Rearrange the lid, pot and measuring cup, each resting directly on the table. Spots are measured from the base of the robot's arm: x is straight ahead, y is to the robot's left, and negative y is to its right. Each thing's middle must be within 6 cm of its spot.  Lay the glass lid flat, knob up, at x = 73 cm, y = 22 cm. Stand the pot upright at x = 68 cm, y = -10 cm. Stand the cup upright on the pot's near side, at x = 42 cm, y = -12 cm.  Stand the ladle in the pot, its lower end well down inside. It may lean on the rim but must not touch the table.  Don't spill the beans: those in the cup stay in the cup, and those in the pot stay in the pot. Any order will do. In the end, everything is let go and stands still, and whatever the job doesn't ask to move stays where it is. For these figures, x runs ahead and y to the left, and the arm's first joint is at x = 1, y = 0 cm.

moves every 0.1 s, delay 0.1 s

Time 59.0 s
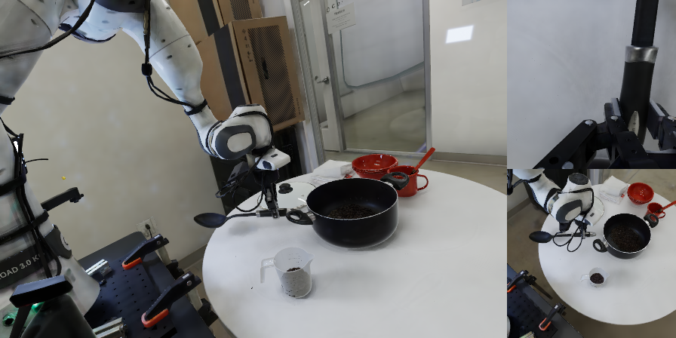C519 R491603427499600499511501599028e435447389

R502503501
R503503502
R503502502
R503501503
R503501502
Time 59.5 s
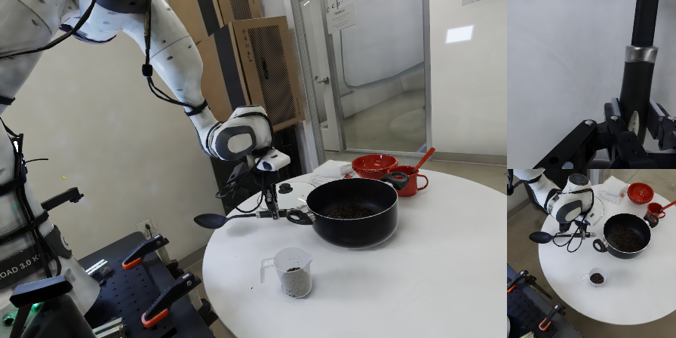C519 R491604427499600499511501599028e436447389

R502500502
hold
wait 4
R501496499
R502492499
R504479499500501498490
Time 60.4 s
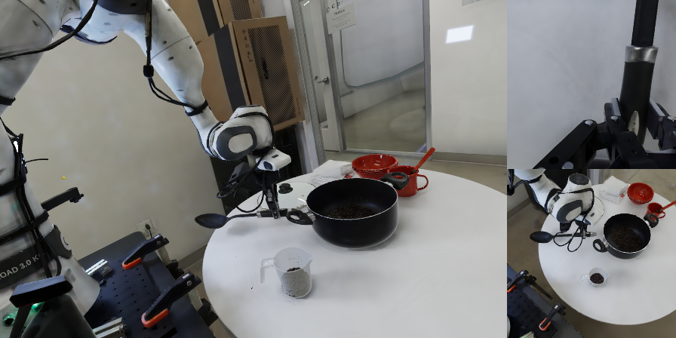C519 R492604428499600499511501599028e436448390

R506467498500501497490
R508448498500501495490
R506433496499501494490
R506422492498501494490
R506417488498502494490
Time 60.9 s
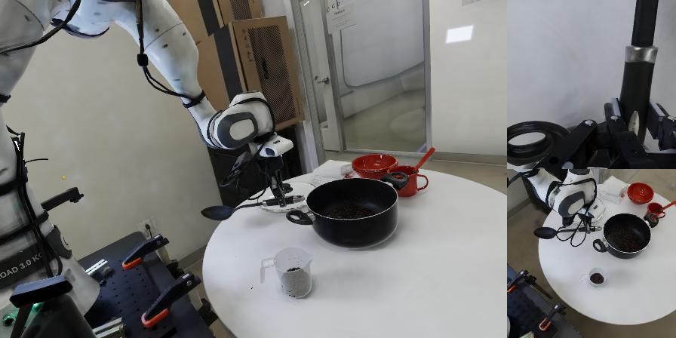C519 R500592429508600499512500599028e432442388

R512419484498502494490
R518423481498502495490
R528433479498502495490
R535440478499503494490
R536455480499502495490
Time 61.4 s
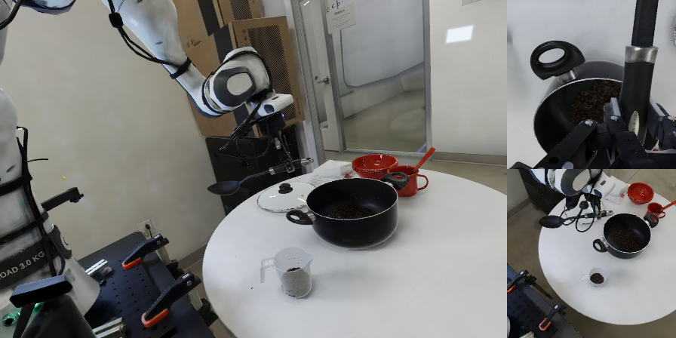C519 R512565425519598497514500599028e423429381

R535466484499502496490
R534474488498501497490
R523483493
R527487493498500498490
R532490493498500498490
